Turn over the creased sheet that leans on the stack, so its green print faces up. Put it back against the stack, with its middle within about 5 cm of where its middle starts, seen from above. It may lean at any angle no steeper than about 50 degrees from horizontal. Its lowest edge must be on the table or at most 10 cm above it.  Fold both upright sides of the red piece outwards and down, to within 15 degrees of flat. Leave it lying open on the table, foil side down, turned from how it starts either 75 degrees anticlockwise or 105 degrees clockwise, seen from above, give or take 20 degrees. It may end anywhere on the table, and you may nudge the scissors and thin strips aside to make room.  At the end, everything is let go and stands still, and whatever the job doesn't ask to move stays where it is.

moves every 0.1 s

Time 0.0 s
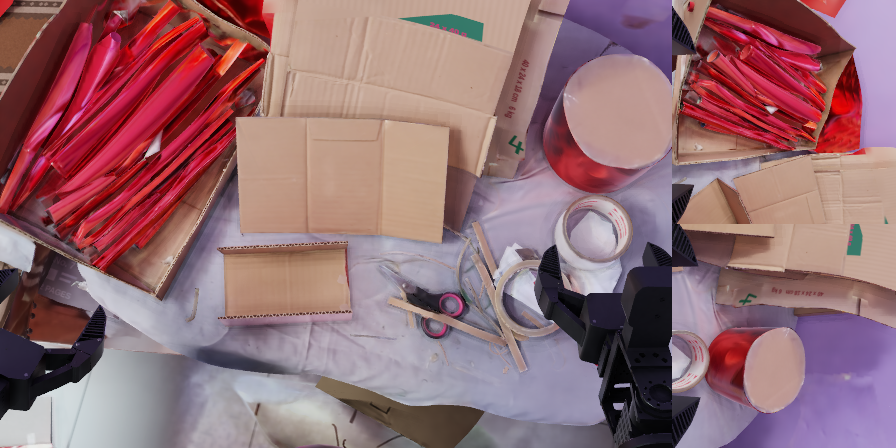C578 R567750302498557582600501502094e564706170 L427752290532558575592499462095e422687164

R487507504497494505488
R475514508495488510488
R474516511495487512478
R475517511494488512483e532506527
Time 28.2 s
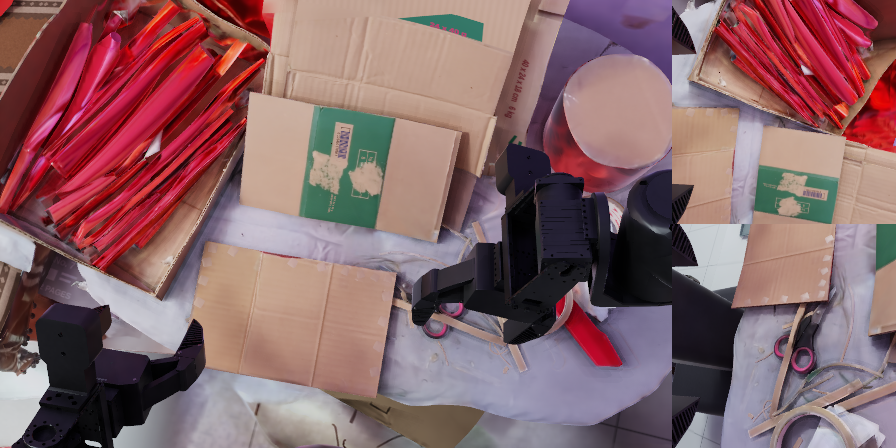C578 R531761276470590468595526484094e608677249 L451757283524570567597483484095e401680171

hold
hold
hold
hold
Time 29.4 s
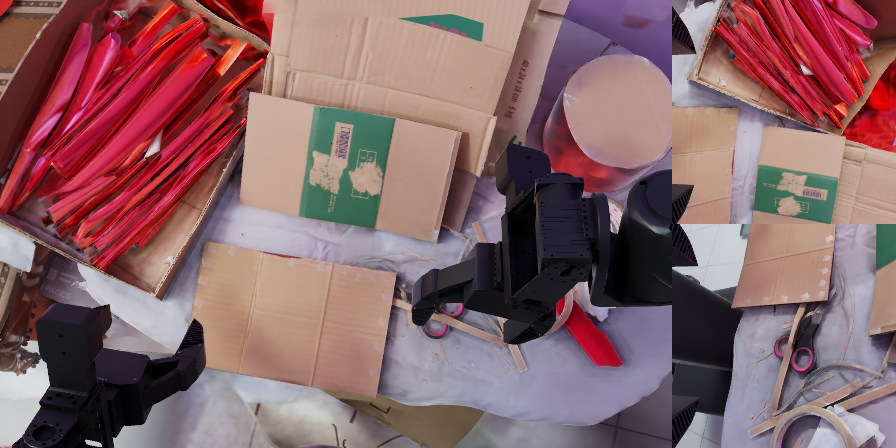C578 R531761276470590468595526484094e608677249 L451756283524570567597483484095e401680172

done
